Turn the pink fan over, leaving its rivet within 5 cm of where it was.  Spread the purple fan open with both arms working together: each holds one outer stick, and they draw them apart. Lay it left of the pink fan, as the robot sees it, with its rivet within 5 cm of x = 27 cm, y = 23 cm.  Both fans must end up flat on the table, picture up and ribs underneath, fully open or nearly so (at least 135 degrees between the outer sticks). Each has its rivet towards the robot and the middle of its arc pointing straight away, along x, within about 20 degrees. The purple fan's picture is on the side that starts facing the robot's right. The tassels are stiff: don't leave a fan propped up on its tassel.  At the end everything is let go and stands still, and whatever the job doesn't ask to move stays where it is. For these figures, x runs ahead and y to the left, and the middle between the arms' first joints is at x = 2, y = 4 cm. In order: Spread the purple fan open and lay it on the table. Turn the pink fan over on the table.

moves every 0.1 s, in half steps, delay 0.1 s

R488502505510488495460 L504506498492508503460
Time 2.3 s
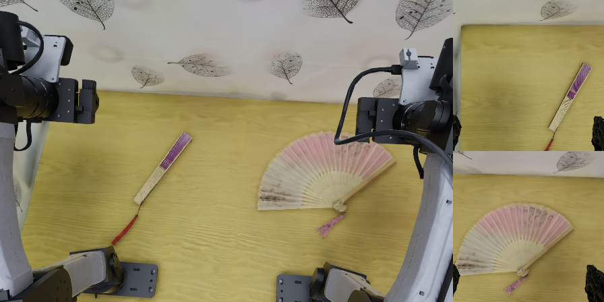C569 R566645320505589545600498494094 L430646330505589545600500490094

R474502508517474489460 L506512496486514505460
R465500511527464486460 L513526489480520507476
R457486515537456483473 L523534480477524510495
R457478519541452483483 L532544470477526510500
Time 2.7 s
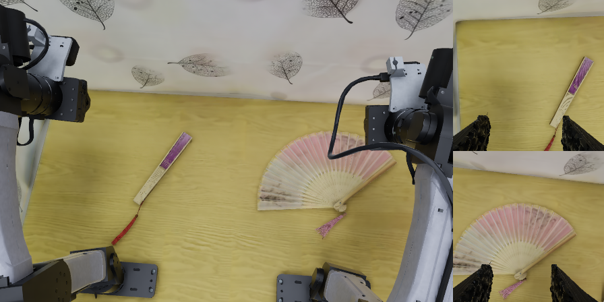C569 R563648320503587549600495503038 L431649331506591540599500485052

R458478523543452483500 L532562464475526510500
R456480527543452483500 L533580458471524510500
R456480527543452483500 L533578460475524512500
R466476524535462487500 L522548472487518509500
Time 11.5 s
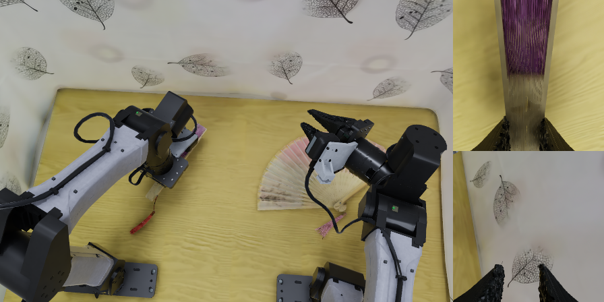C569 R533652325434519572533421552028 L464703313500600501584501445022

R475522486530470492500 L546424477502476494490
R471526484530470492500 L550422474502474494490
R465526480533468490500 L552424472500472494490
R467526480530470492500 L546432475498476494490
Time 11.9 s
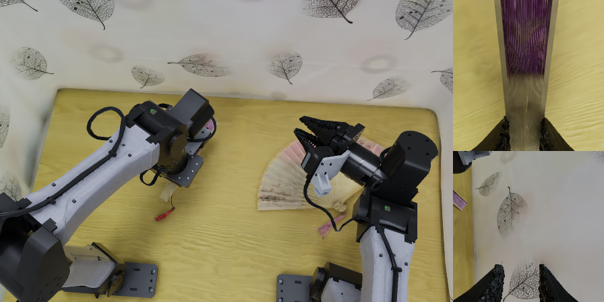C569 R530657324426514566524414545028 L473693311501600503587500451022

R460530479531468490500 L548436475498474496490
R456532477535464489500 L548442471494472498490
R462526479530470492500 L538454475494476498490
R460528479531470490500 L536452477496474496490
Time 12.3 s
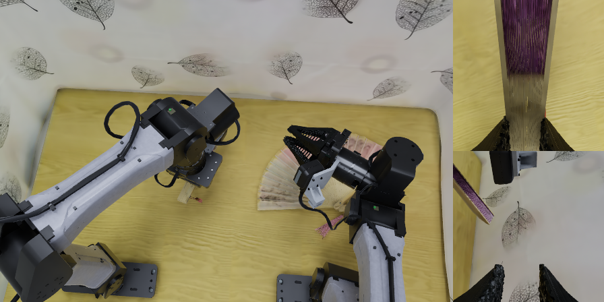C569 R525662321419509557515408536028 L483685308504600505590499456022

R454526475537466489500 L536452477496472496490
R444536474539462487500 L542450477496472496490
R442540472541462487500 L541454479498472496490
R442528474545462485500 L521466482496472496490
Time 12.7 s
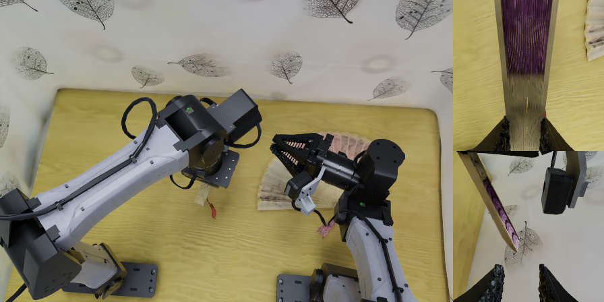C569 R518668319411506546506403525028 L490679306505600505593497464022

R446522478543464487500 L509474485496474496490
R461516481535472489500 L501480488496478496490
R465512486526480492500 L501482492496484496490
R469506488520486495500 L503482492498490496490
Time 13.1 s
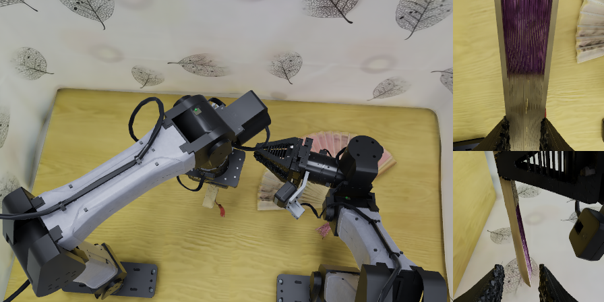C569 R511672317406505533497400508028 L492677305505600505596497472022

R469506492514488497500 L504482494498492496490
R476508498510492497500 L502482494498494496490
R478510502508494497500 L502484494498494496490
R480508501506496498500 L502486494498494498490
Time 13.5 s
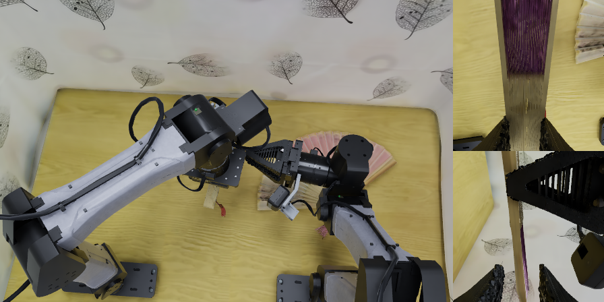C569 R506672315404505526495400501028 L493677305505600505597496474022

R480508503506496498500 L500492494
R480508503506496498500 L500494496
R486506505
R492504507
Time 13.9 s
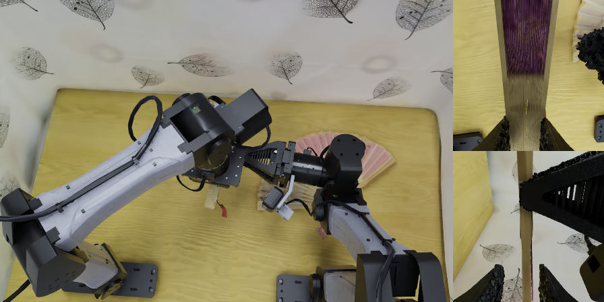C569 R503673314403505524494400498028 L493675304505600504597496477022

R497502508
R496502506
R496500506
R496500506
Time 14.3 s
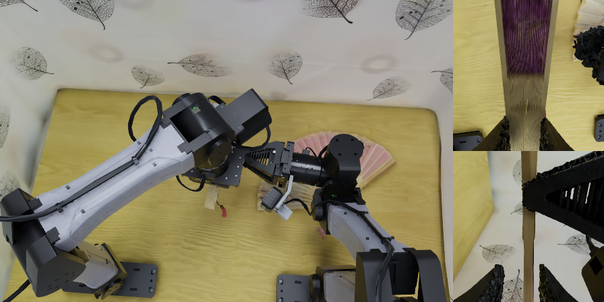C569 R503674314403505524494400497028 L493675304505600504597496477022

R496500506
R498498504
R500498504
hold
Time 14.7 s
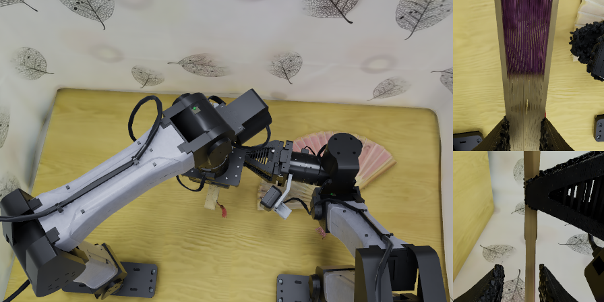C569 R503674315403506524494400497028 L493675304505600504597496477022

hold
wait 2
R492498501
R486496501
R482494503
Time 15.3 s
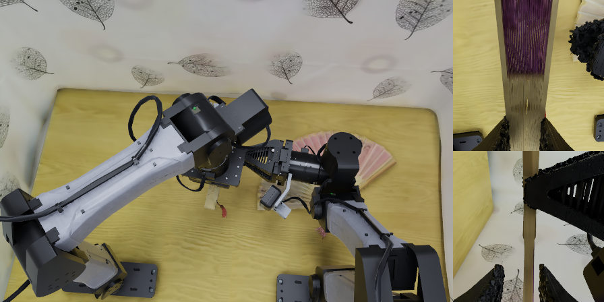C569 R502674315403505523494400496028 L493675304505600504597496477022

R484494505
R486496507
R488498507494504500500
R488500507494504500500
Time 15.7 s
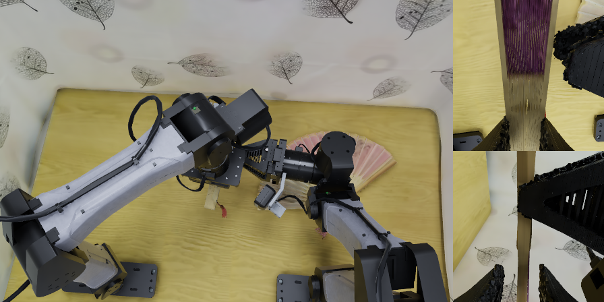C569 R499673315403505523493400494028 L493675304505600504597496477022

R492500505494504502500
R496500504494502502500
R500502502494502502500
R500500500494502500500
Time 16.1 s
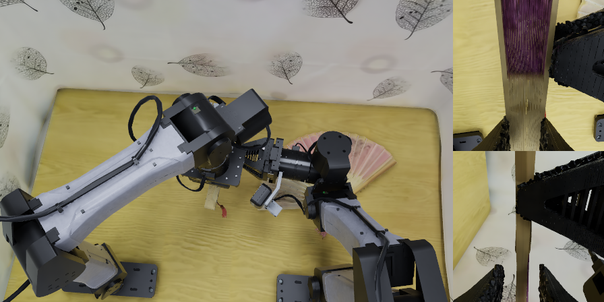C569 R498673316403505523493400494028 L493675304505600504597496477022

R500500500494502500500
R500502500492502501471
R500502498492500501471
R500500498494500500490
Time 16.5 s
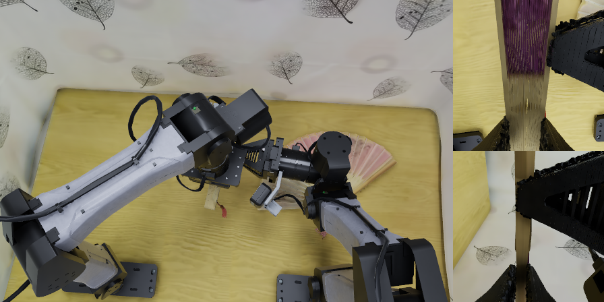C569 R498673316403505524493400495010 L493675304505600504597496477022

R500502498496500500491
R500502498496500500491
hold
hold
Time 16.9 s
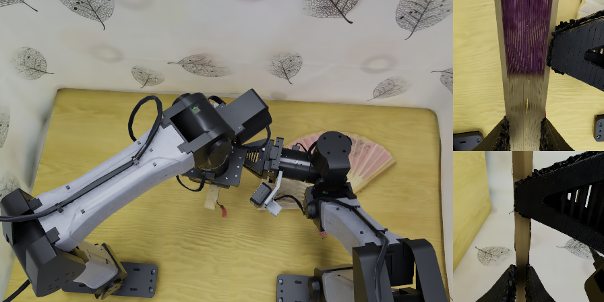C569 R498673316403505524493400496010 L493675304505600504597496477022

hold
hold
hold
L500500502500500500519
L500500502500500500519
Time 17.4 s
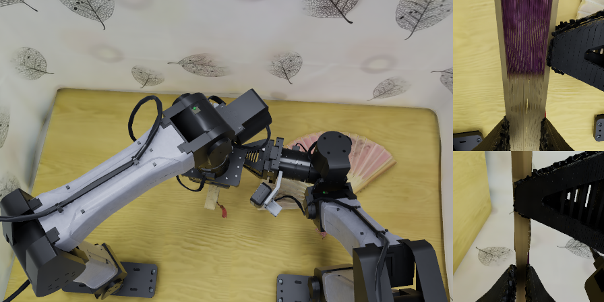C569 R498673316403506524493400497010 L493675304506600504597495477022

L500500500500500500516
hold
hold
hold
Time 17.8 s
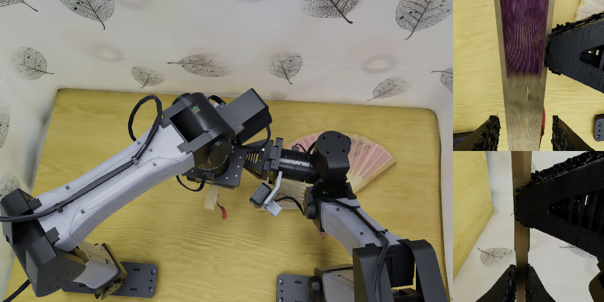C569 R498673316403506524493400498010 L493675304506600504597495477039

R500496500 L498488500499496488500
L494472502496490476500
R500494500506498502491 L494468502495486462500
R500492500506498502491 L490466503497482452500
R500490500508496501491 L494476498498482446500
R500490500506496502491 L502482498498484444500
